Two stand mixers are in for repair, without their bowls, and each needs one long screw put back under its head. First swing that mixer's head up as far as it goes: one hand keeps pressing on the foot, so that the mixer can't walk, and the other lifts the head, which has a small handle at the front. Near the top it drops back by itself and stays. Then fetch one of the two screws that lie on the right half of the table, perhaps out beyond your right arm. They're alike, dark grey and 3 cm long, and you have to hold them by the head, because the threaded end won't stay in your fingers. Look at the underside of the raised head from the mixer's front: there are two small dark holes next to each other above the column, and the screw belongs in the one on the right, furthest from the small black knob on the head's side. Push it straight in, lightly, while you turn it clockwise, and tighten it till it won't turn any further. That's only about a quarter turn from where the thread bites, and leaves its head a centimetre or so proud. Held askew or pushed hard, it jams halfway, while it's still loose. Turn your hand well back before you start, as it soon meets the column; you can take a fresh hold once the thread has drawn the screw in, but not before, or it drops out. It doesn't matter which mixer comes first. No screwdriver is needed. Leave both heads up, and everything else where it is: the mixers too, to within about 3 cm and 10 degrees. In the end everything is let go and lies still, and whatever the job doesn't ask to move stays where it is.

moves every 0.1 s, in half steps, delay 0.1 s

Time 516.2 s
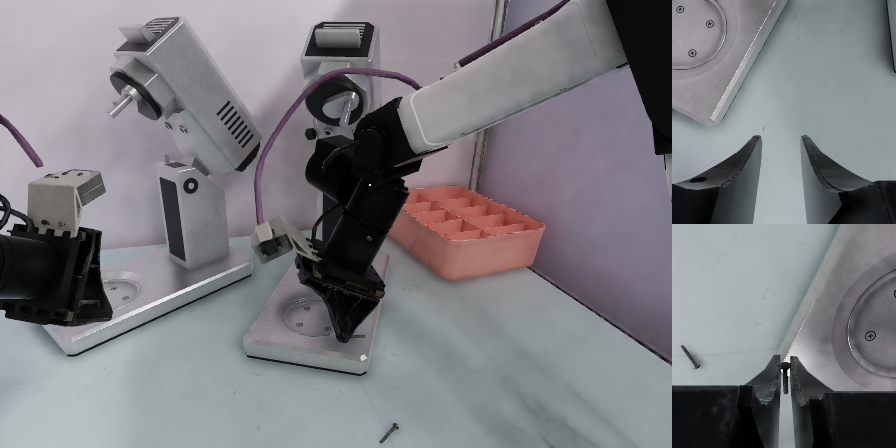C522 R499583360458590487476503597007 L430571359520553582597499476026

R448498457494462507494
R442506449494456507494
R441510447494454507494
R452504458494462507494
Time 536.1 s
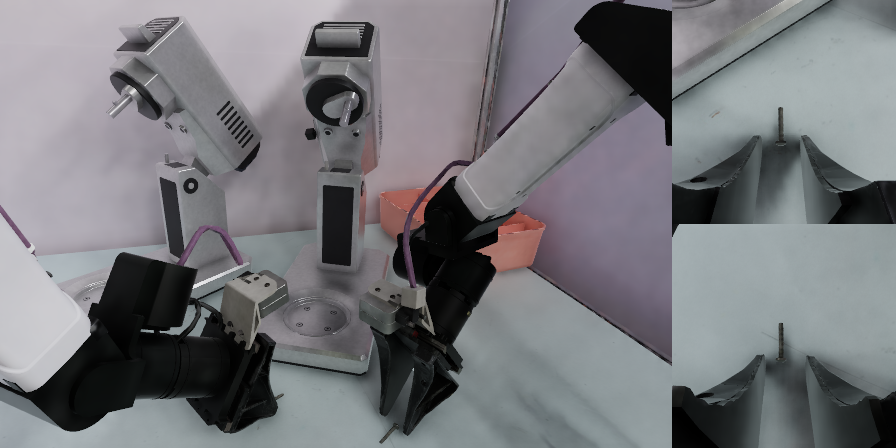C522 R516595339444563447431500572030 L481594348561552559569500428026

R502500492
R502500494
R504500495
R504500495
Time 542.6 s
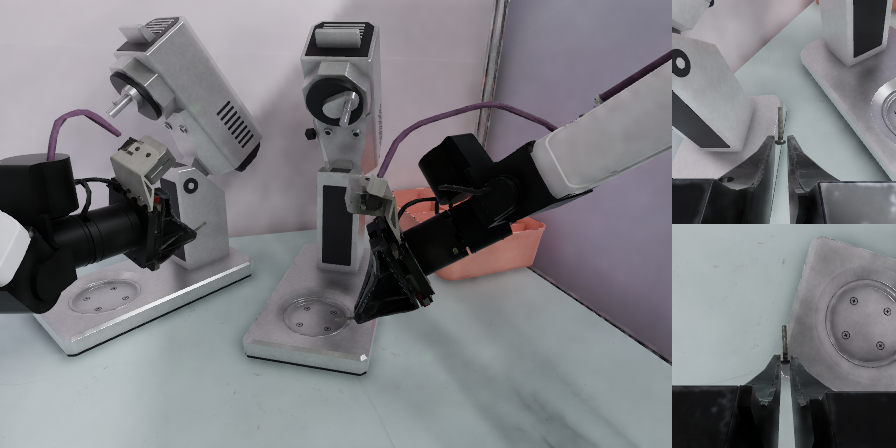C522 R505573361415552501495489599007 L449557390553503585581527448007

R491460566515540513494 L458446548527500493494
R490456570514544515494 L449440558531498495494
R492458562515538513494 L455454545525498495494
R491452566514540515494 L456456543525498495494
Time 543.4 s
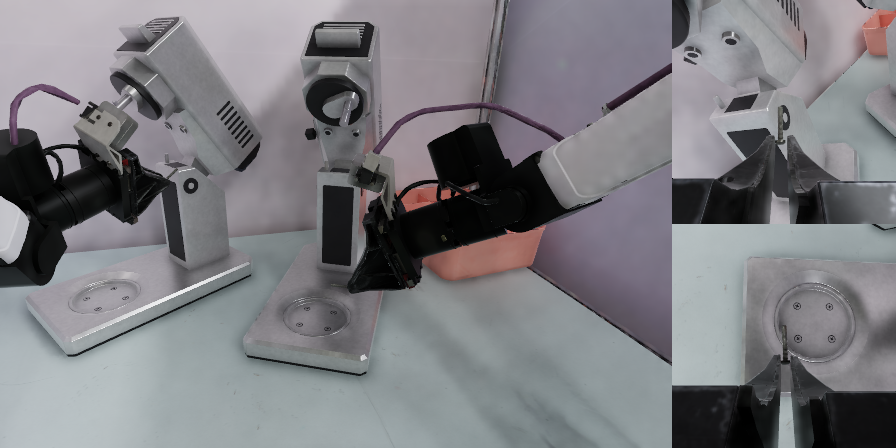C522 R504568371415545527524488596007 L436542404549480585584536460007

R488424582519560533494 L475458541518498495494
R489422584519562535494 L487466538514500494494
R494420584520564537494 L497478530507500496494
R496422584520566539494 L504484528
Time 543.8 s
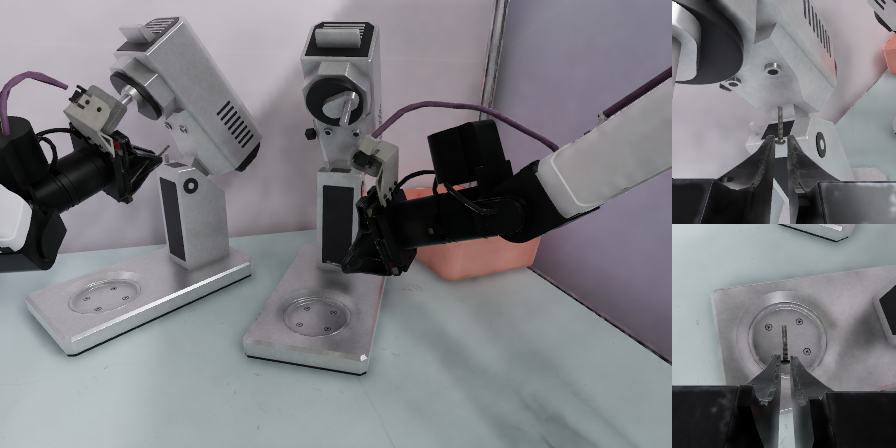C522 R502563378418536545544488589007 L433535410549472582584540464007

R501428582517566541494 L505492526
R503434580515566542494 L505498525497498495494
R508434578515566542494 L507508525493498494494
R513432575516566544494 L508516523492498493494
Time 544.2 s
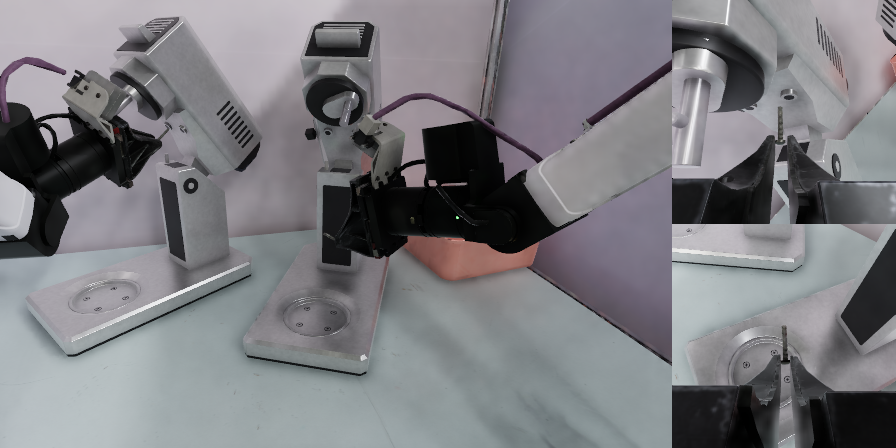C522 R501558385427524564565492576007 L433530412549468581584542466007

R514428571518566545494 L504524520491498495494
R516422572519566547494 L501526519491498495494
R519418570521566550494 L499526518491498495494
R521412569522566552494 L499524516491498495494
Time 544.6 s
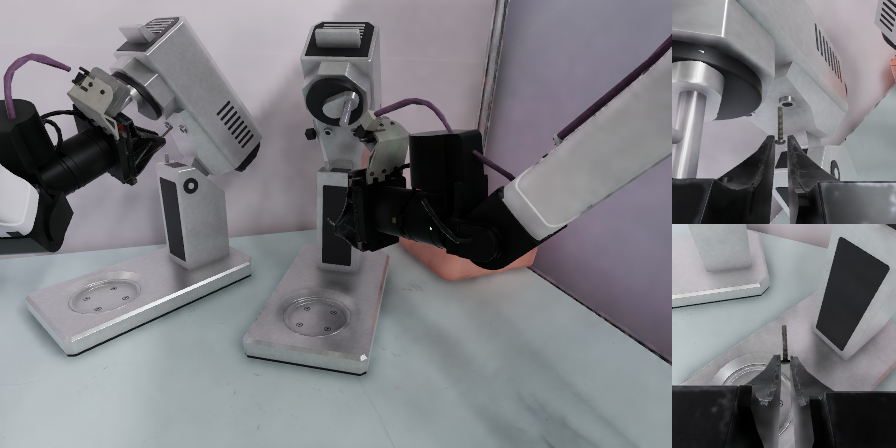C522 R501556391442515580581499559007 L434529413549468581584542465007

R522404567523566555494 L499522516491498495494
R521400563525564557494 L500520513493498496494
R524402559525564557494 L502514509495498496494
R528408554523564557494 L501506504
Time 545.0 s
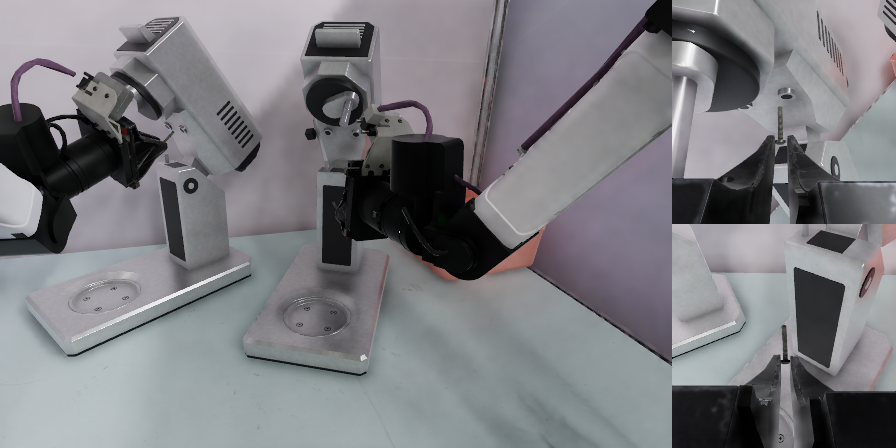C522 R502552398461504592592508539007 L433532414548470582585540465007

R531414549521562556494
R533420543521560556494 L498494499
R532426539519552549494 L499496498
R531432534518546545494 L499496498
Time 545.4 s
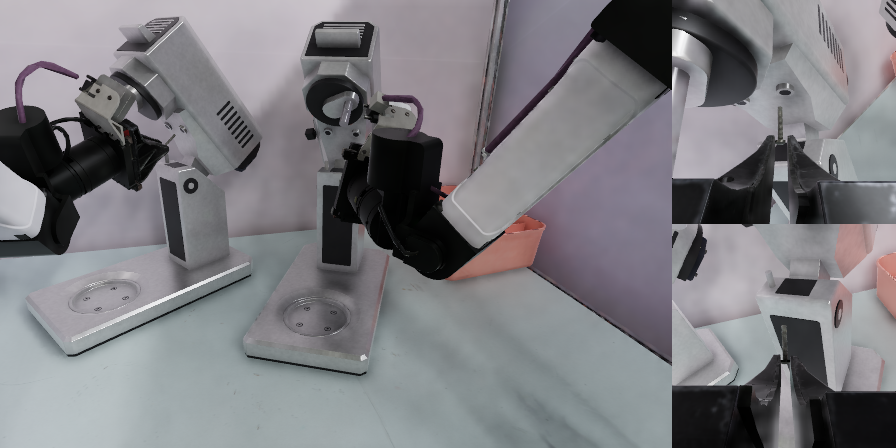C522 R503546404482493598596522519007 L434533415548471583585538465007

R528436531514536538494
R525438528512528531494
R518450522510520524494
R518456522509516519494
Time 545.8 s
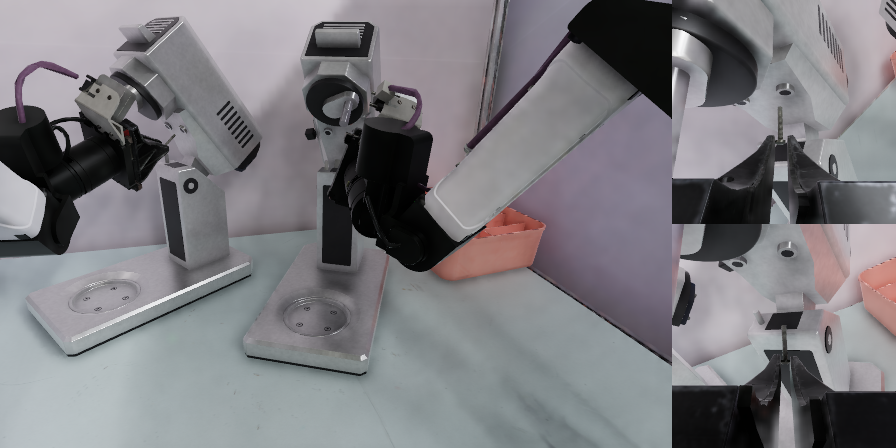C522 R505541408495488599595531509007 L434533415548471583585538465007

R517462522507514517494
R518462524506514514494
R519462529506514514494
R521466529504514514494
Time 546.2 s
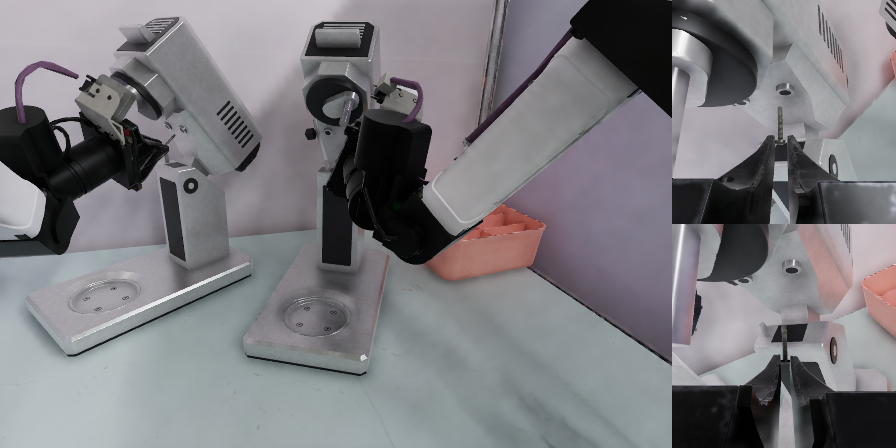C522 R505539409496487599594533509007 L434533415548471583585538465007

R519468527505514512494
R516472524503512511494
R515472521503512511494
R513474519505512512494
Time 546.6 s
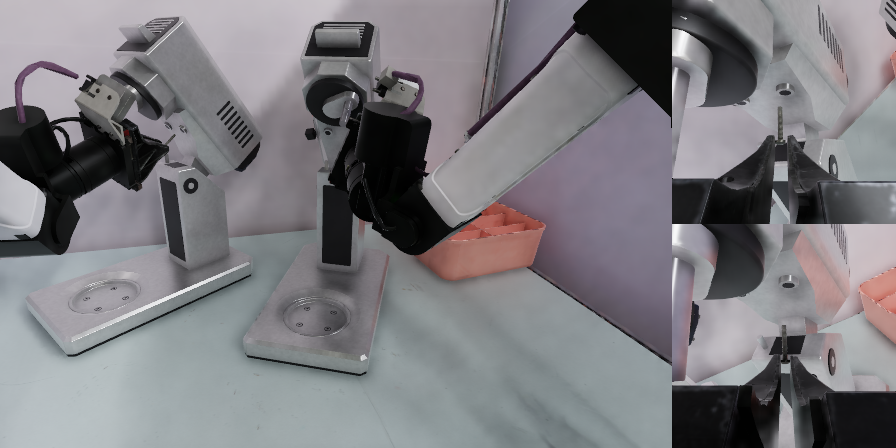C522 R506537411497487599594534507007 L434533415548470583585538465007

R514474517505510512494
R514474515505510512494
R514476515505510512494
R514474515505510512494
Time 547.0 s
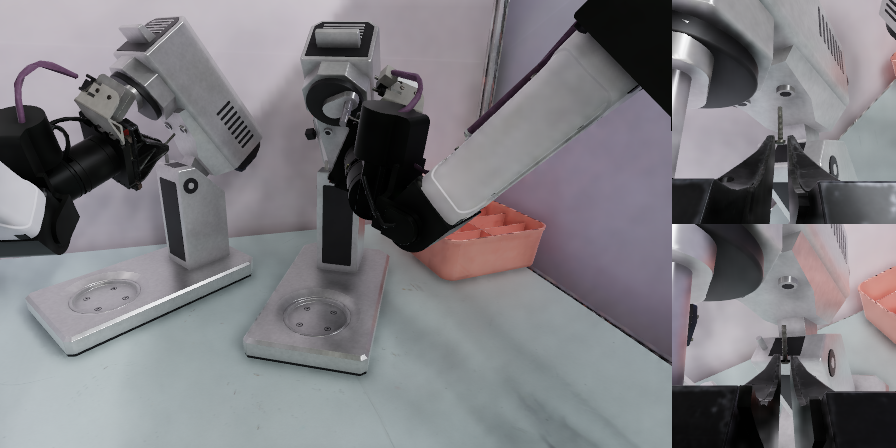C522 R506537411498487599594534507007 L434532415548470583585538465007

R513476512505510510494
R512486508504508507494
R510496503503506505494
R506502502
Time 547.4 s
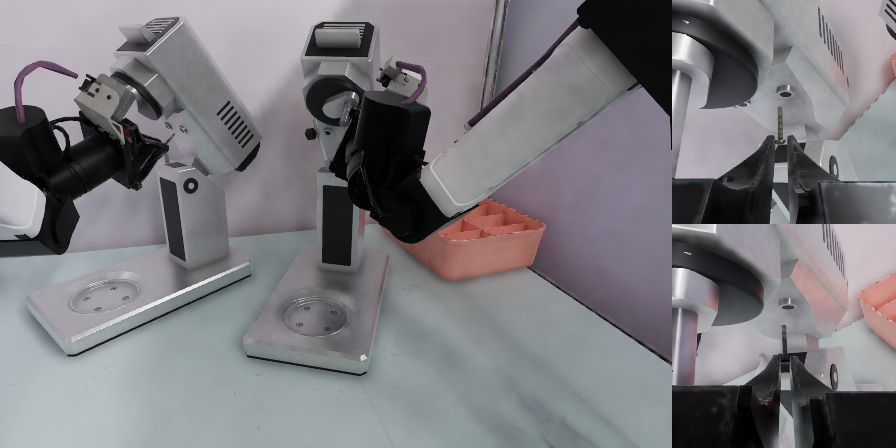C522 R507534413501485599593537505007 L434532415548470583585538465007

hold
hold
hold
hold
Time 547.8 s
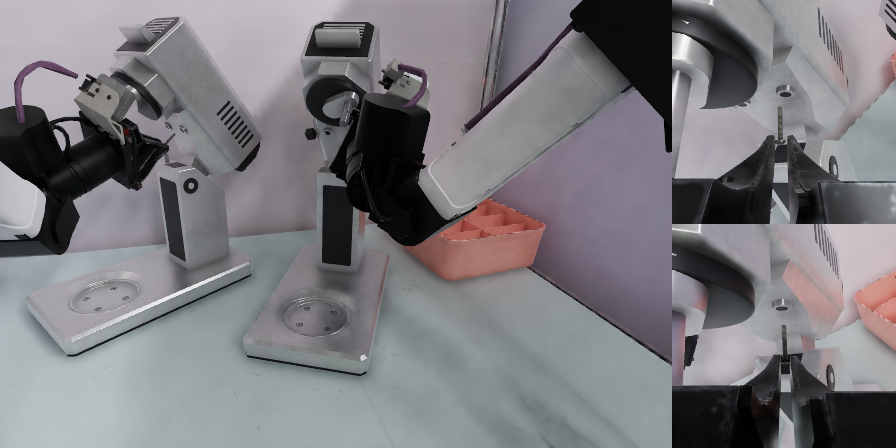C522 R507534413503485599592539503007 L434532415548470583585539465007

hold
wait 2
L502502499
L504502499
L508504500
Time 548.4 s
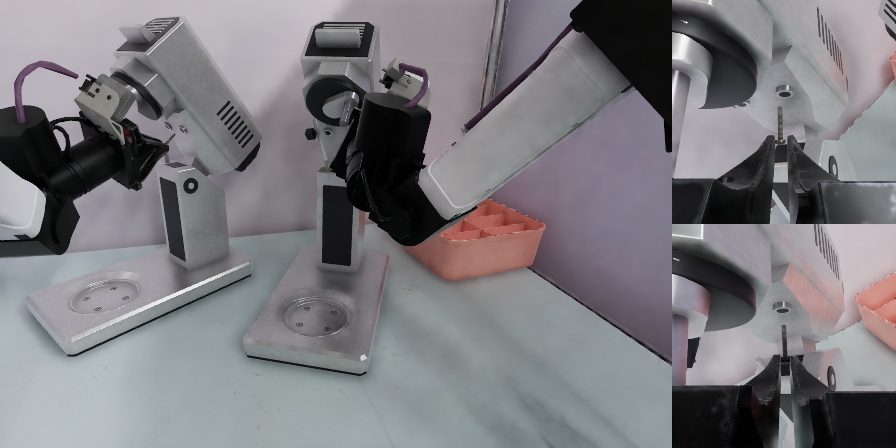C522 R507534413503484599592539504007 L434533415548470583585538465007

L512502502500502500494
L514500502
L518500503499504502494
L519498506
L522496509
L521492513
L523490515
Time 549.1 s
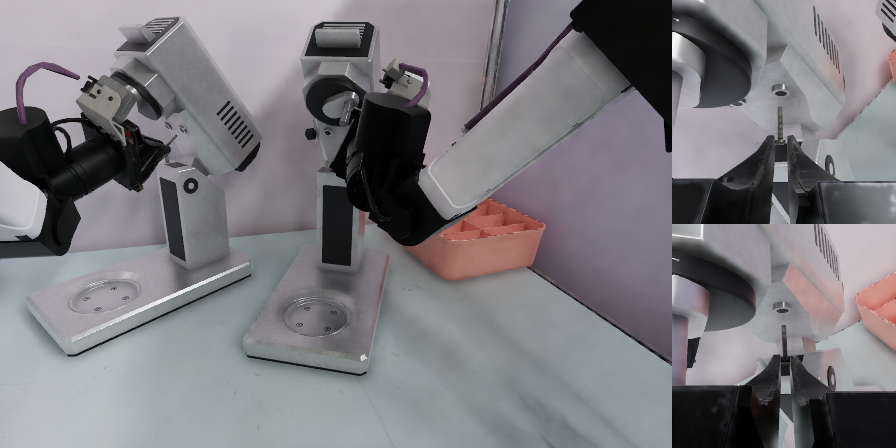C522 R507534413503484599592539504007 L435533415548470582585538464007

L518488516
L516490515
L512496514
L511496512
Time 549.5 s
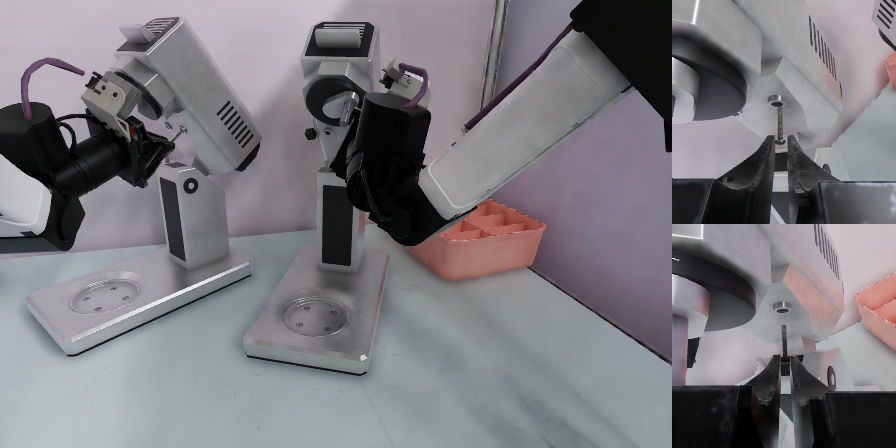C522 R507534413503484599592539504007 L436532415549470582585539463007

L511496512
L511496512
L509498511
L504502507
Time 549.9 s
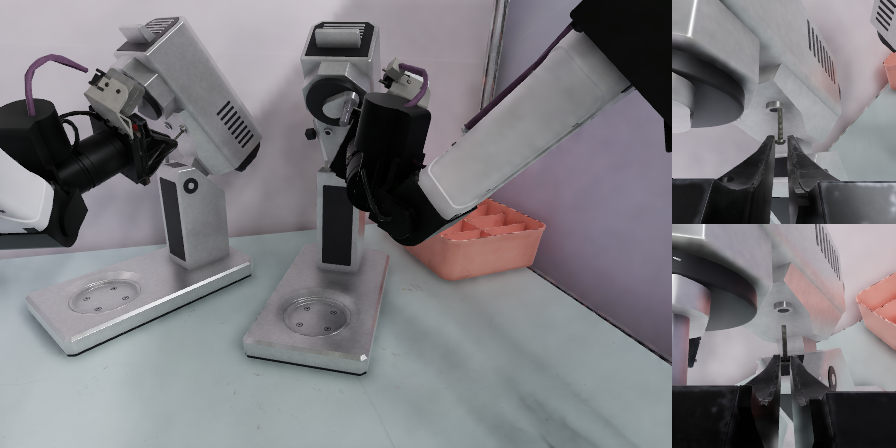C522 R507534413503484599592539504007 L437530416550470581584539462007

L498508506
L494510505
L495508503
L495506503
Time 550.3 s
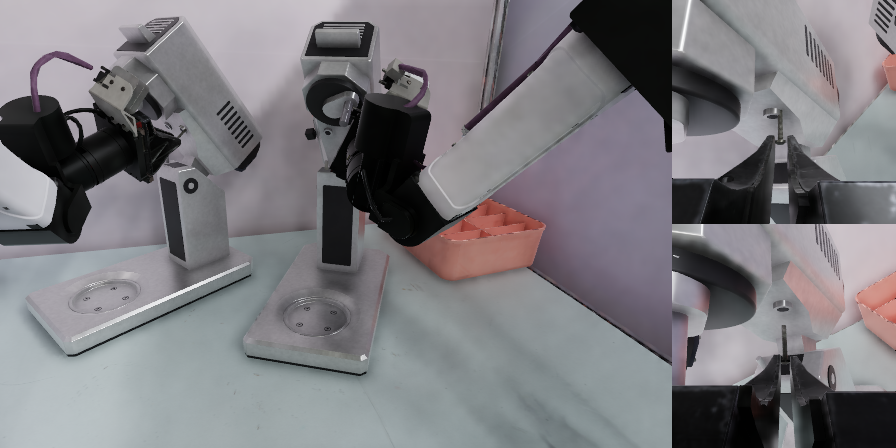C522 R507534413503484599592539504007 L438530416550471581584539462007

L496506501
L498506501
L498504501
hold
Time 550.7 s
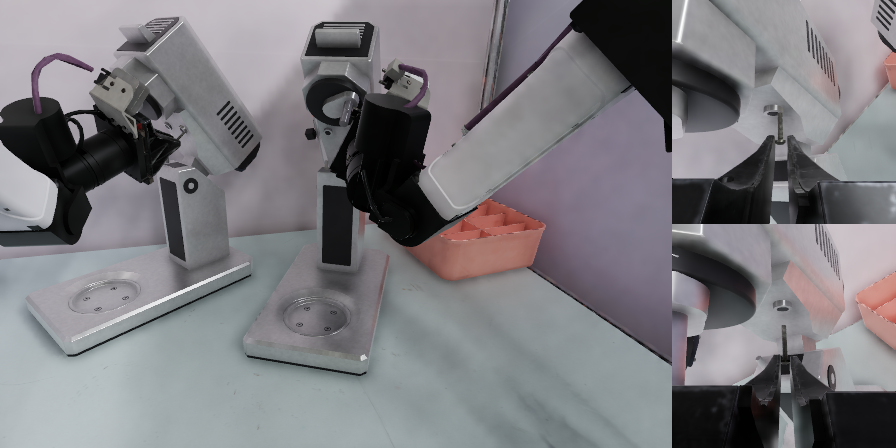C522 R507534413503484599592539504007 L438531417550471582584539463007

hold
L498496499
L498496499
hold
hold
L498496499
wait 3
L500496500
L500494500502500501494
L500492500504500499494
L498492499
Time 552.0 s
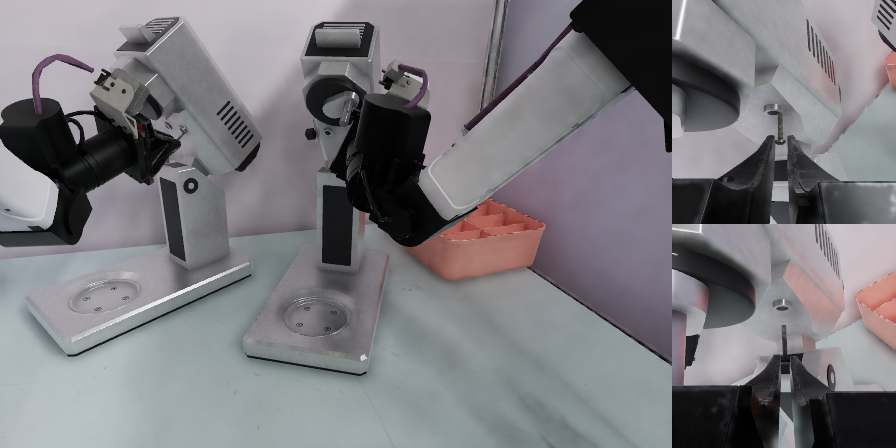C522 R507534413502485599592539504007 L438531417550471582584539463007

L500490500
L500492500
L500490500504500499494
L499490502
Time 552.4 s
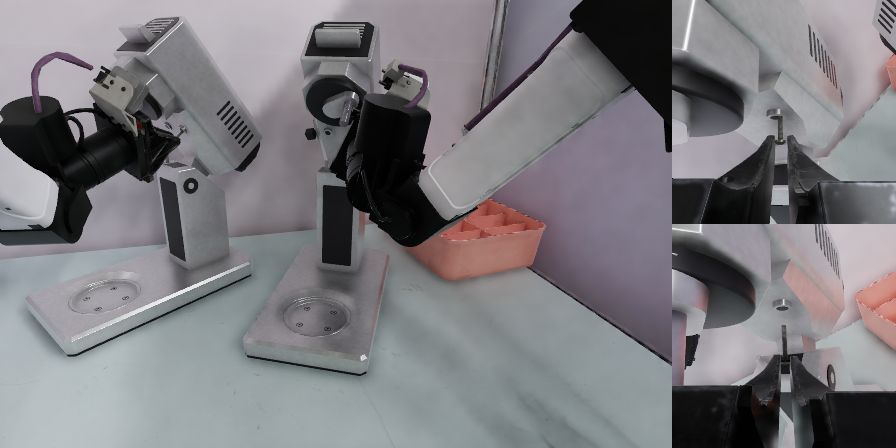C522 R507534413502485599592539504007 L438530417550470581584540463007

L499490502
L499488502
L499488502
L501488502
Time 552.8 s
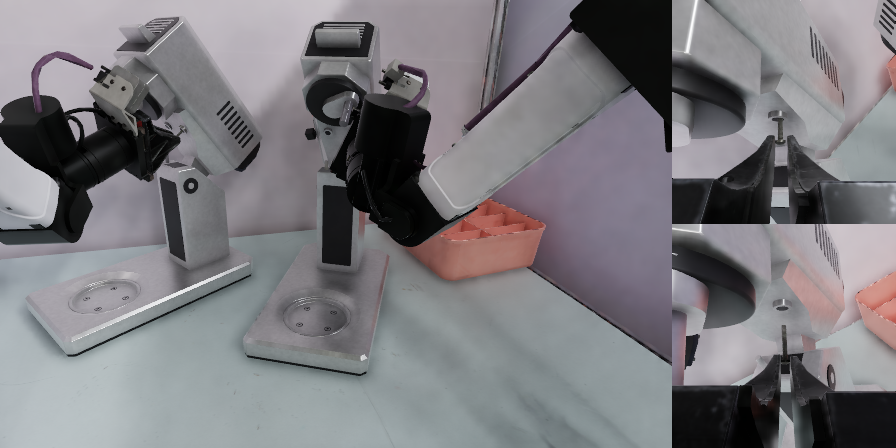C522 R507534413502485599592539504007 L437530417550470581584540463007

L503490503
L505490506500500500494
L507492504
L507492504498500499494
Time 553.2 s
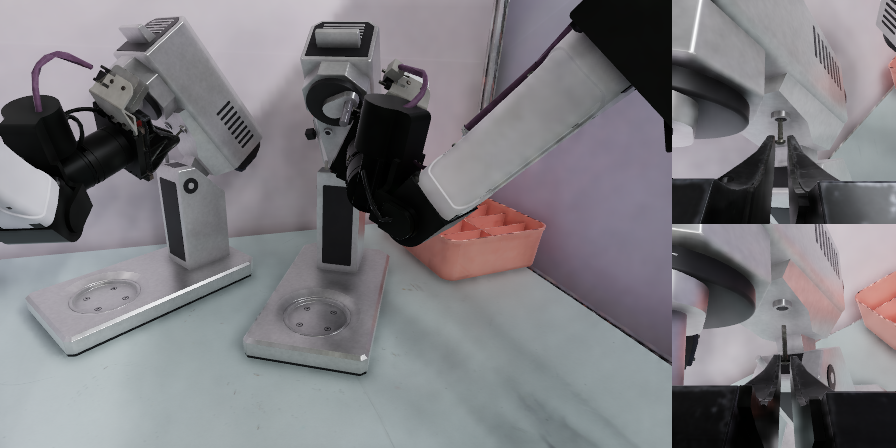C522 R507534413502485599592539504007 L437530418549470582584540464007

L508492502
L508492502
L508492502
L508492502
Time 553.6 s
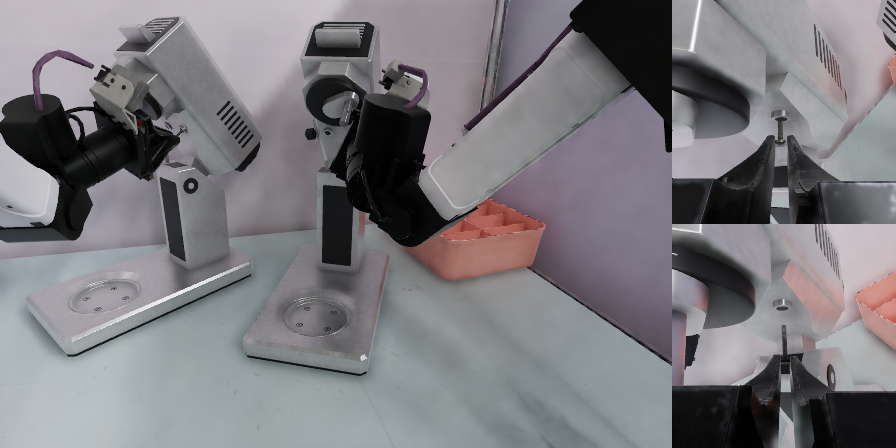C522 R507534413502485599592539504007 L437530418549471582584539463007

L508490502
L508490500
L506490502
L506490500
L504492499
L504494499
L499498498
L495502494
L492506491
L488510486
L484514483
L482520478
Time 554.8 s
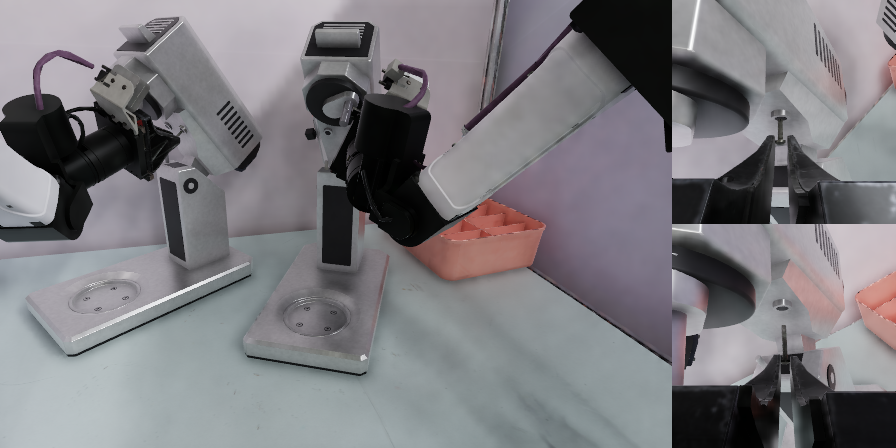C522 R507534413502485599592539504007 L437530418549471582584539463007

L485526475
L483528472
L484524476
L488518478
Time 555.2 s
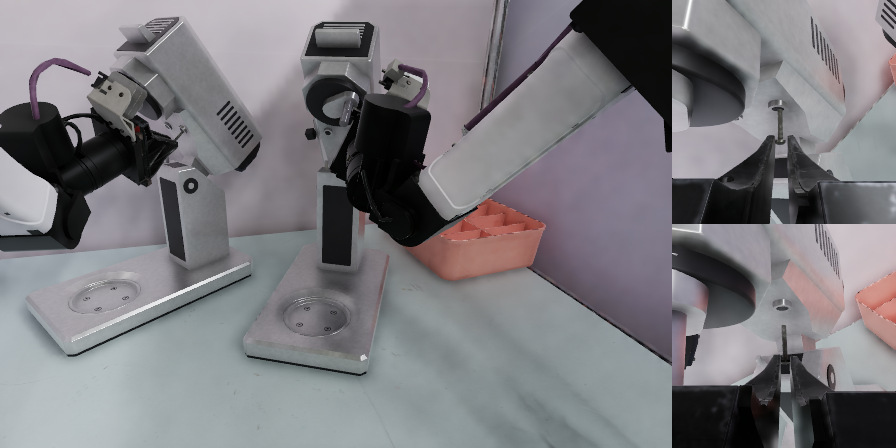C522 R507534413502485599592539504007 L436532417549470582585540464007

L492512479
L498510485
L502506488
L501502490
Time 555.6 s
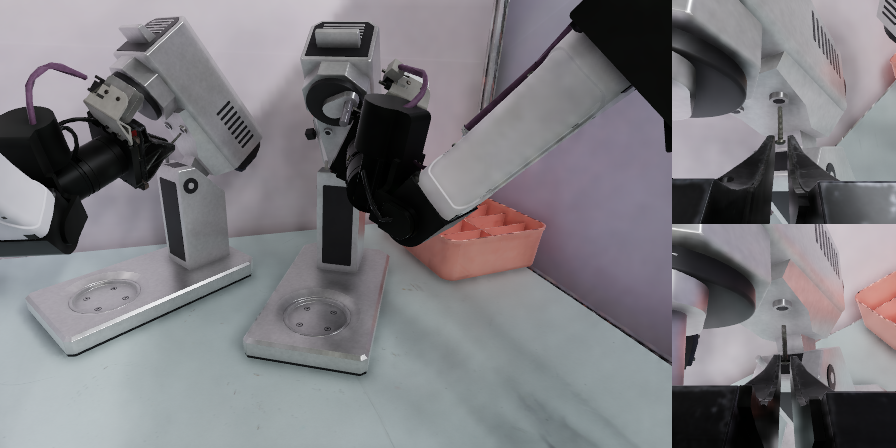C522 R507534413502485599592539504007 L436532416548469582585540465007

L502500492
L500502492
L498500491
L496502493
L496502493
L496502493
L496500493
L498500493
L502502492
L502500494
L500500494
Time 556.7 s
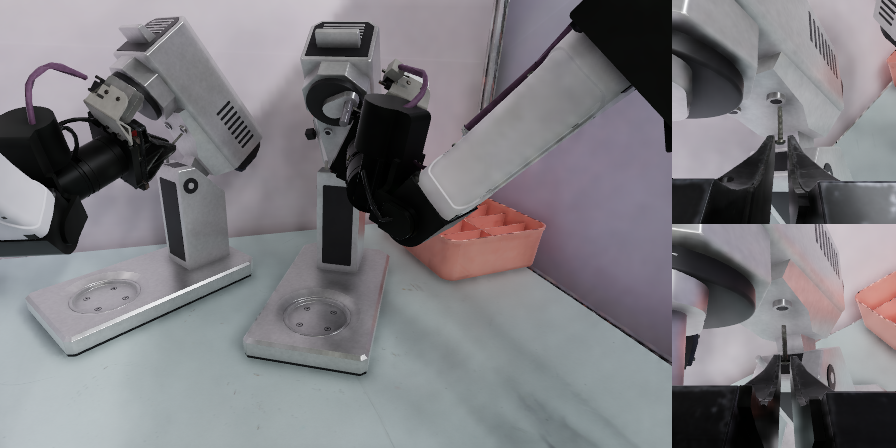C522 R507534413502485599592539504007 L436532416549470581584540464007

L497500495
L497500495
L497496497
L499492498
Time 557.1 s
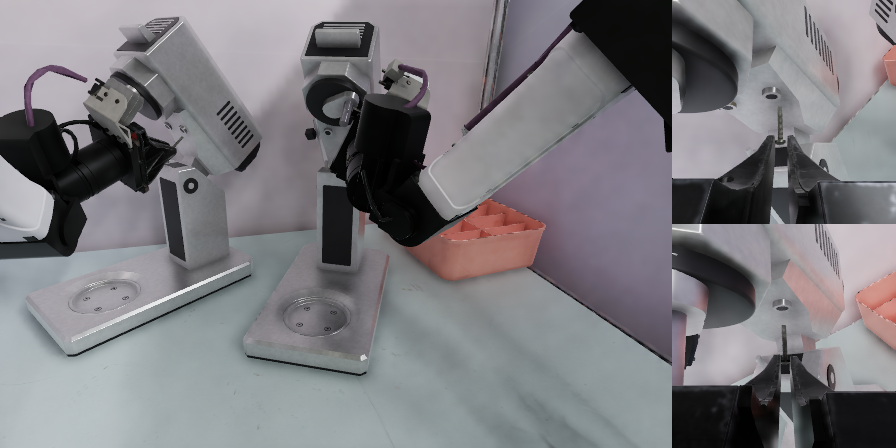C522 R507534413502485599592539504007 L436534415550471582584539462007

L499490498
L499490498
L500492500
L500498500
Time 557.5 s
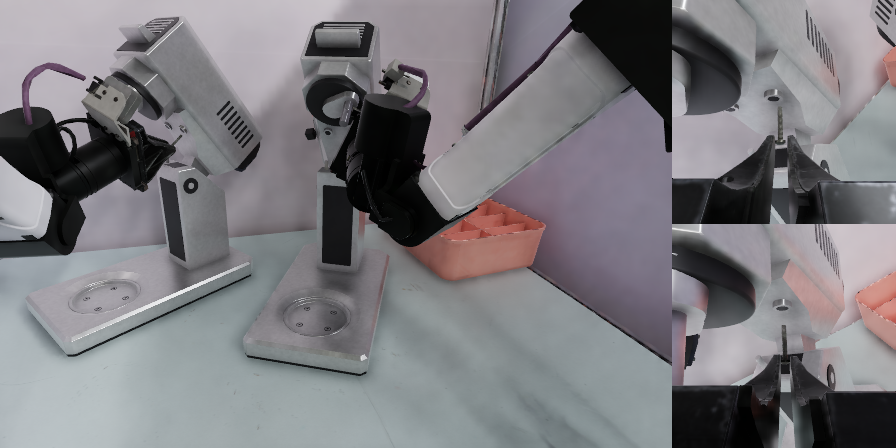C522 R507534413502485599592539504007 L436533415550470581584539463007

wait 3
L501502502
L503502503
L507500506
L510498507
L512496510
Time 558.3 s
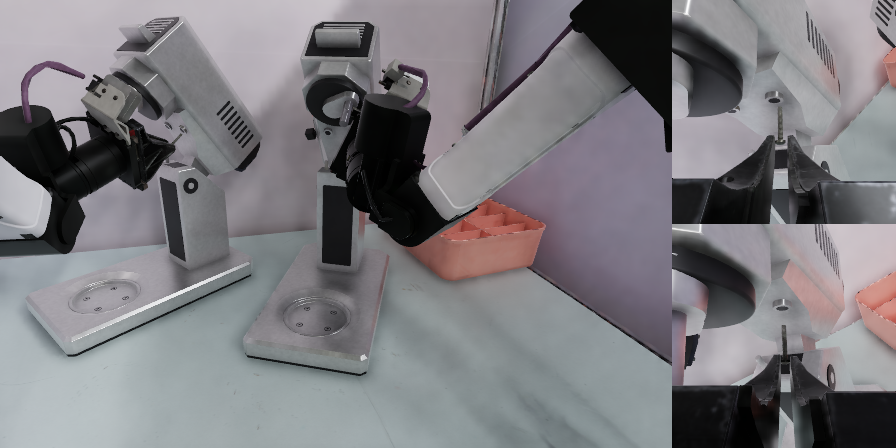C522 R507534413502485599592539504007 L436533415550470581584539463007

L509490513
L509486513
L509484513
L509482511
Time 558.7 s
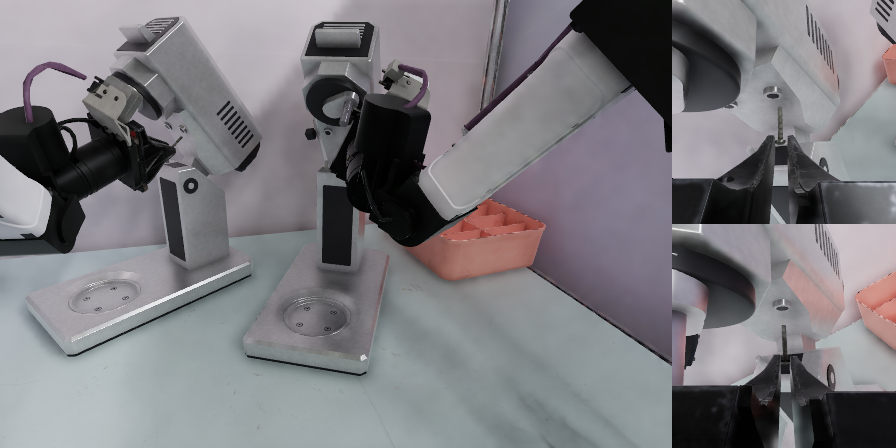C522 R507534413502485599592539504007 L436533415550472582584538462007

L509482511
L510482509
L510482509
L510486507
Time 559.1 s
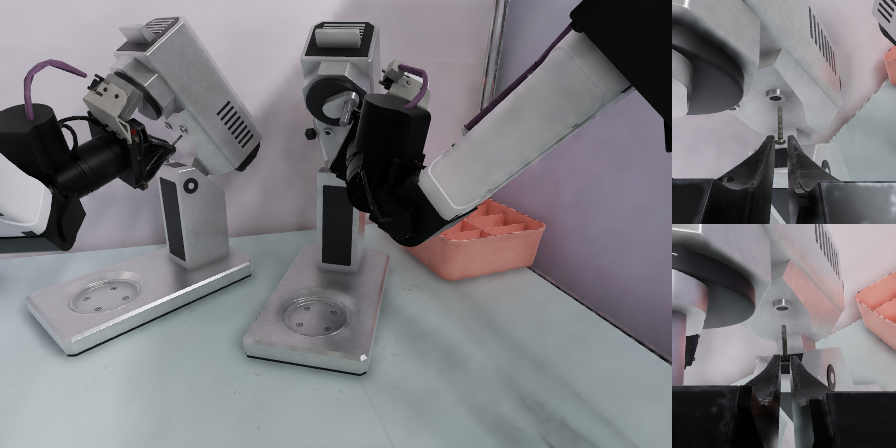C522 R507534413502485599592539504007 L436532416549471582585538462007

L507494506
L503502503
L499506504
L497508503
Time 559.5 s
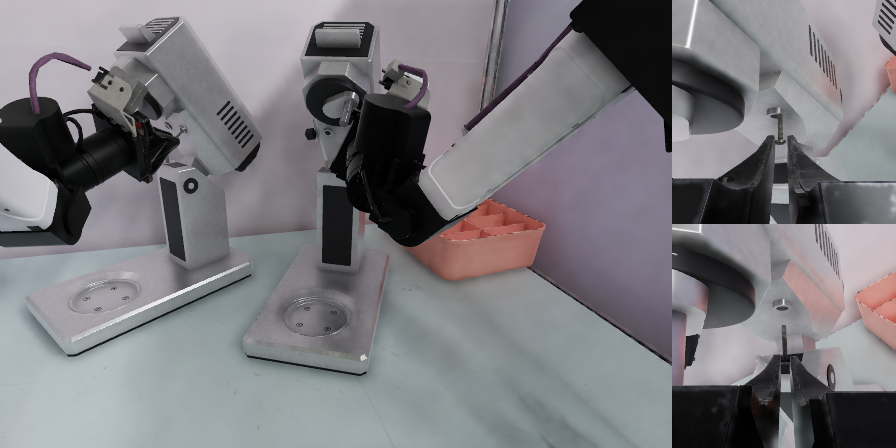C522 R507534413502485599592539504007 L437530417549470582585539463007

L498508501
L499508502
L499510502
L499508502
L499508502
L499508502
L499508502
L499508502
L499508502
L499508502
L499508502
L499508502
L500506500
hold
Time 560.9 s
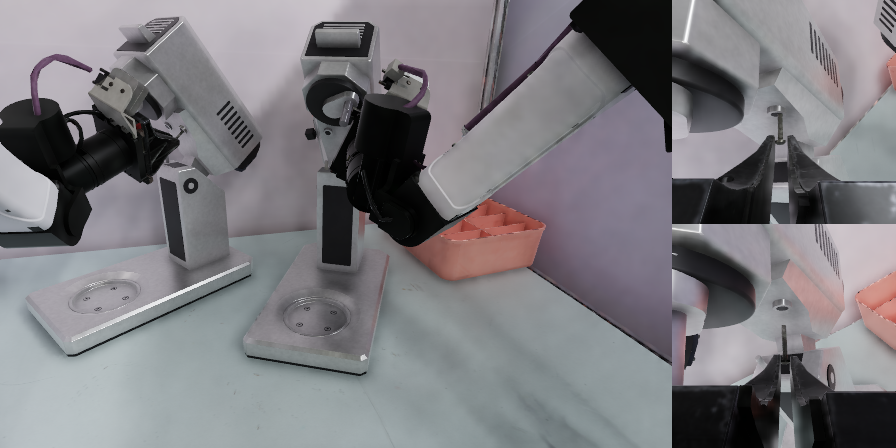C522 R507534413502485599592539504007 L437531417549470582585539464007

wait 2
L500498500
L500496500
L502494501
L502492501
L502488501
L502484501504502501494
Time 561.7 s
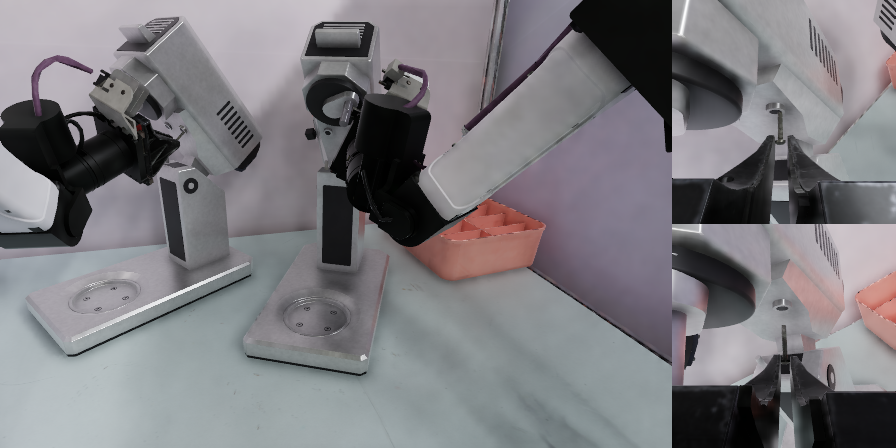C522 R507534413502485599592539504007 L437531417549471582585539463007

L500482500
L502480501
L502486501
L504488501
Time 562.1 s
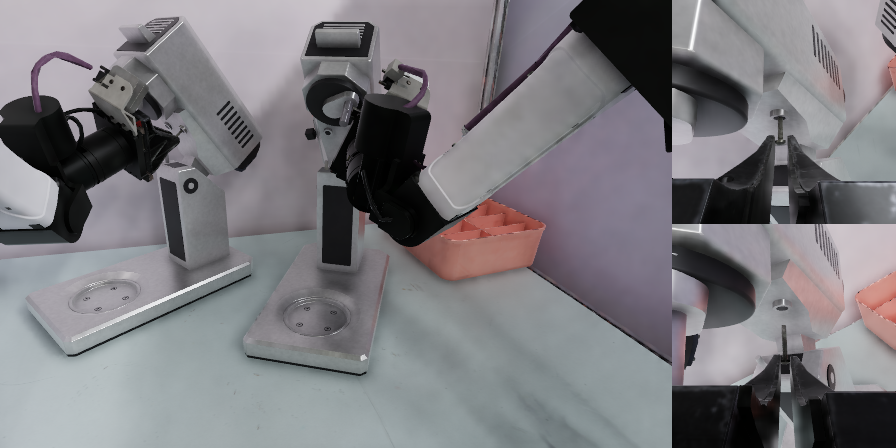C522 R507534413502485599592539504007 L437530418549470582585539464007

L505492504
L505492504500502500494
L507492504
L509492505
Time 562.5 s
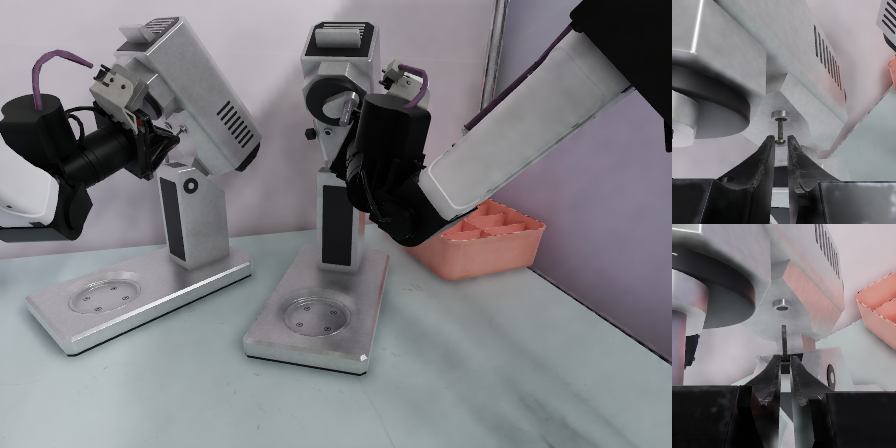C522 R507534413502485599592539504007 L437530418549470582585539463007

L508492502
L508490502
L508488500
L508488500
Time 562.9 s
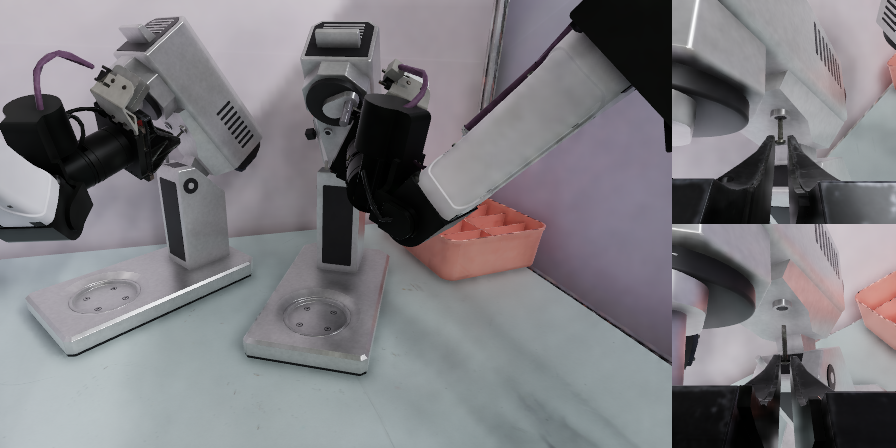C522 R507534413502485599592539504007 L437530418549471582585538463007

L508488500
L508488500
L508488500
L507486498
L507484496
L507484496
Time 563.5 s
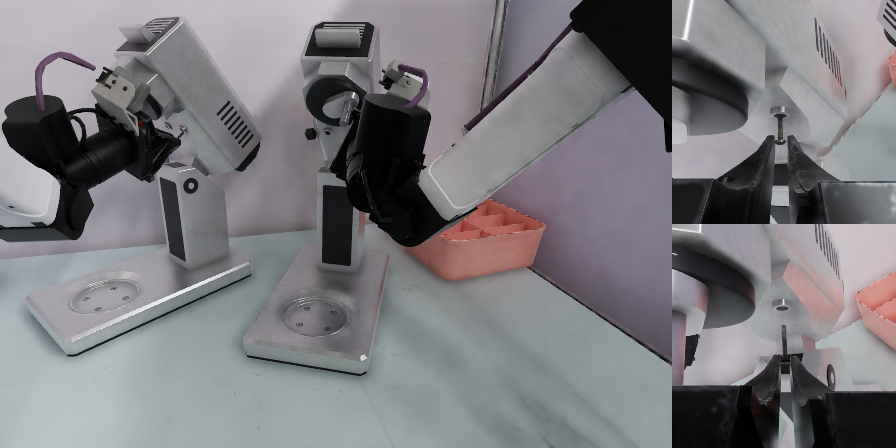C522 R507534413502485599592539504007 L437531419549472582585538463007

L507484496
L507484496
L507484496
L507484498
L505486497
L505486497
L505488497
L503490497
L499494496
L497500497
L493504494
L490508493
L487512488
L484514483
L482516478
L478520475
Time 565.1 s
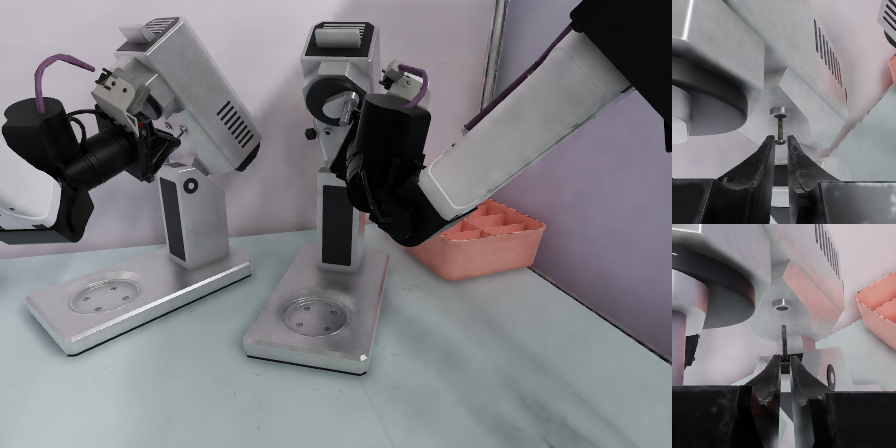C522 R507534413502485599592539504007 L437530418550470581584540464007

L474530476
L470534474492498498494
L469534478490498497494
L468534482486496498494
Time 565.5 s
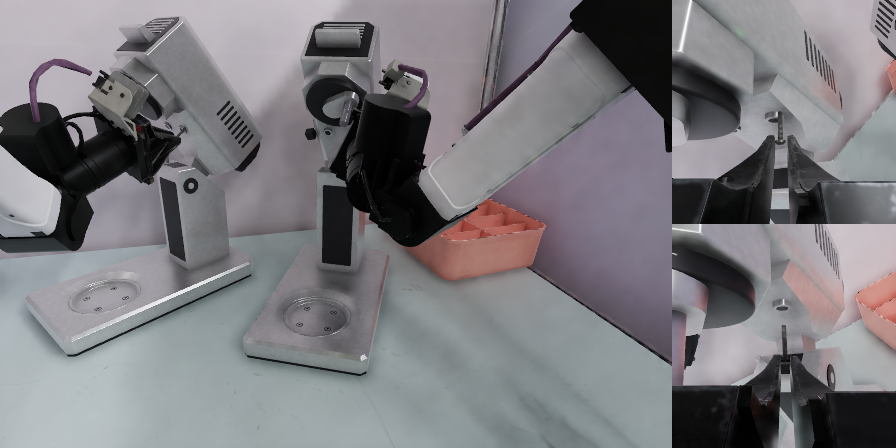C522 R507534413502485599592539504007 L438530416551466579583542464007

L467534486484496497494
L469530493484496497494
L472524496484496497494
L471522498484496497494
